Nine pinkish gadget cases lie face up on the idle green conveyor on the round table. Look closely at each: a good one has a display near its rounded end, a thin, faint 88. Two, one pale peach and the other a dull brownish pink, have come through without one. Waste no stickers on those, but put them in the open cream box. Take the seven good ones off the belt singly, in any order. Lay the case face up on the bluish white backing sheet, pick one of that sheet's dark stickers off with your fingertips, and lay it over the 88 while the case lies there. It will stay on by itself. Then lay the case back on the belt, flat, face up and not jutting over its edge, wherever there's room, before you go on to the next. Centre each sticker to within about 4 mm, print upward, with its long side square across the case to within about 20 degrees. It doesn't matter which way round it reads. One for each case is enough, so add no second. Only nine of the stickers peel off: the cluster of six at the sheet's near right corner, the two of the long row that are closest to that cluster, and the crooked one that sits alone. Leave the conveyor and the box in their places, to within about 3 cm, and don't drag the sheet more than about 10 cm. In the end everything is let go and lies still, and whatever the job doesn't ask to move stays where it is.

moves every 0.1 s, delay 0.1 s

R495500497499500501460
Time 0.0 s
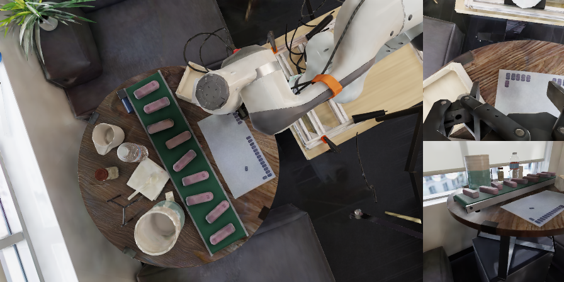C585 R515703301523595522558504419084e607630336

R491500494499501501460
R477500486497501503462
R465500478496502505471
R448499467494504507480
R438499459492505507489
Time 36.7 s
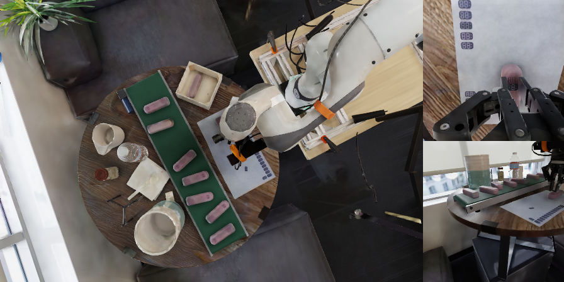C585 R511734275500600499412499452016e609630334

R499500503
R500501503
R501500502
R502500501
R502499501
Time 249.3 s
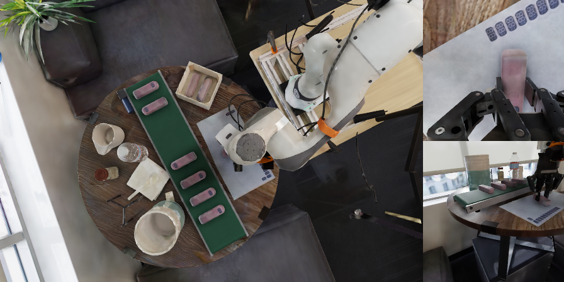C585 R518740258500600500502500400029e603629330

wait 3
R499500499
hold
R499495499
R499491499
R499477499
R500464500
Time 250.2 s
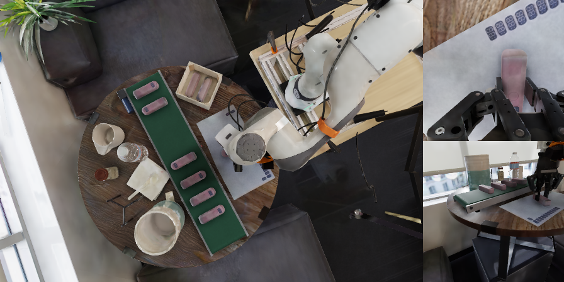C585 R517740258500600500503500400030e603629330

R501452494501499499490
R502443489501497499490
R500446473501494499490
R498453460501492499490
R495469443502489498490
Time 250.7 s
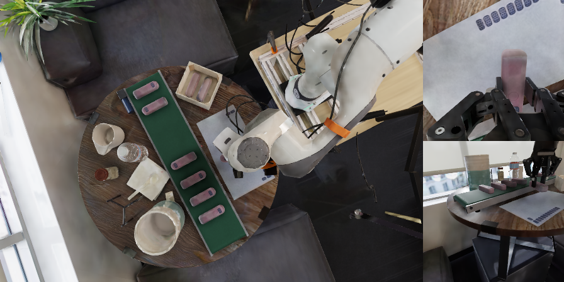C585 R515724252498600499507499400030e603629330

R492483431503487497490
R489494423503486497490
R485500420504486497490
R482501421504485498490
R480499422505485499490
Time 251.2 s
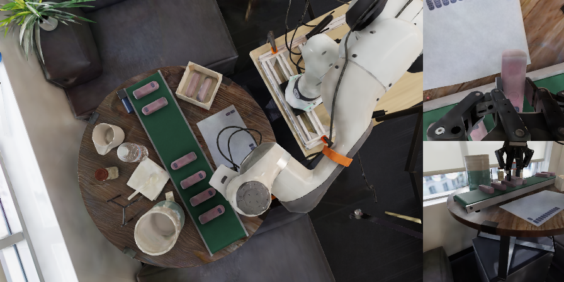C585 R514719225499600496524497403029e591630319

R479498423505485500490
R479496423504485500490
R480496431504487500490
R480495439504489500490
R482499456504492500490
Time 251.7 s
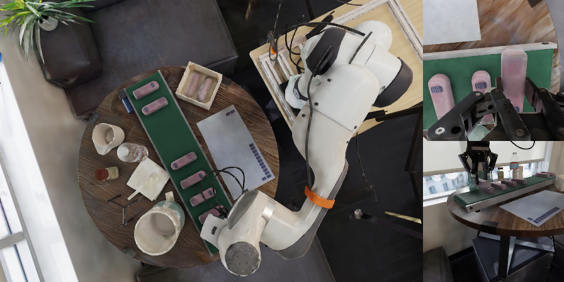C585 R510720196501600497542497409029e574638301

R485503469504494501490
R488513485503497501490
R491521495503498501490
R493520502503499502490
R493517502502500503490
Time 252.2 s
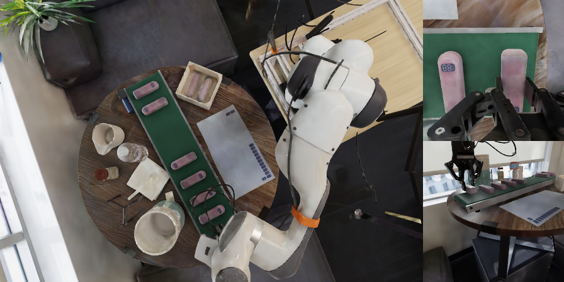C585 R507726186503600499547498412029e566646291

R493509503501500503490
R494503504501500503490
R494499504501500504490
R494499504501500504490
R494499504501500504490
R495499504501500503490
R495499504501500503490
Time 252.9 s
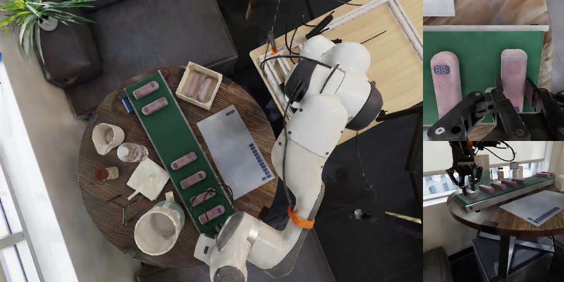C585 R507730185503600499548498412029e565648290

R496499504
R498498504
R498498504
R499498504
R499498503
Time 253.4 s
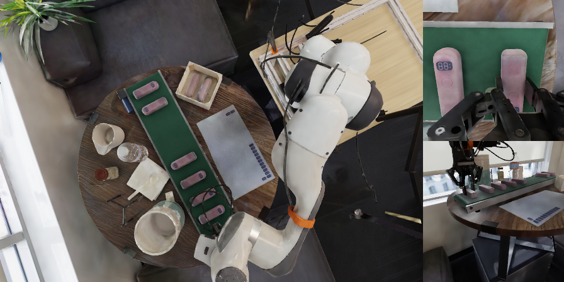C585 R506730186501600500549500413029e565648290

R501498503
R502498502
R502498501
R502498500
R502499500
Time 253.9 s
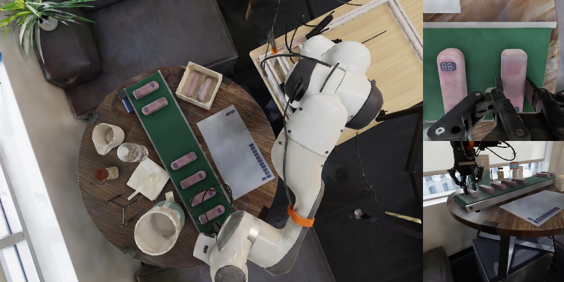C585 R505730187501600500548500412029e565647290

hold
hold
hold
hold
hold
R500500499500500500515
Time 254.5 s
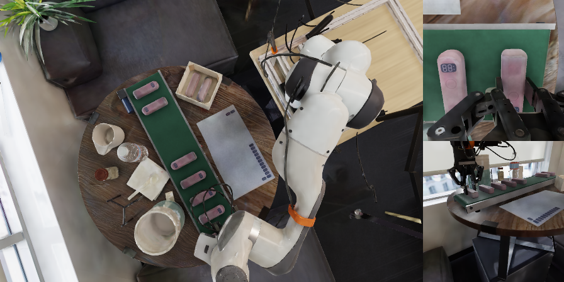C585 R506730187500600500548500412029e565647290

R500500499500500500515
R500500499500500500515
R500500499500500500509
hold
hold
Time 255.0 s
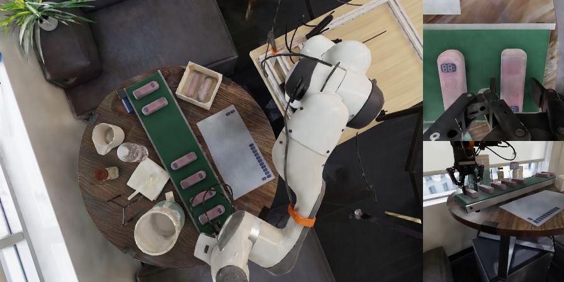C585 R506730187500600500548500412045e565647290

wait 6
R500495499
R500491499
R500479499
R500468500
R501459502
R503455503
R503463503
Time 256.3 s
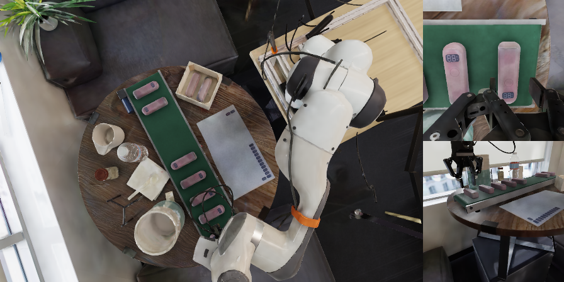C585 R505721186499600499547500412045e566646291

R504473503
R503486503502500498500
R503495502502500498500
R503499503502500497500
R504500503502500497500
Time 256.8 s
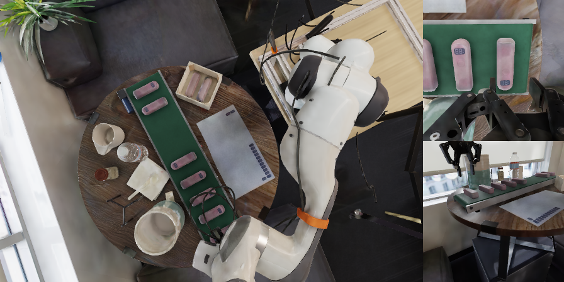C585 R505713186498600498547500412044e567646291

R503500503502500497500
R503500502502500497500
R503500501
R502501499
R501502497
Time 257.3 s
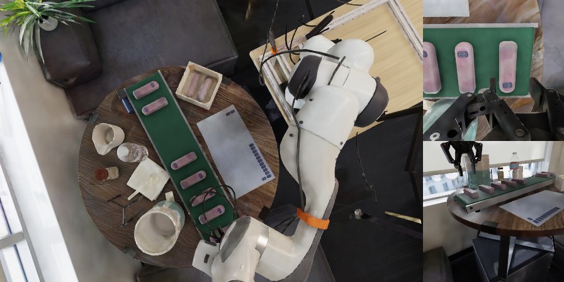C585 R505712187499600500547501412044e567646291

R501502497
R501501498
hold
hold
hold
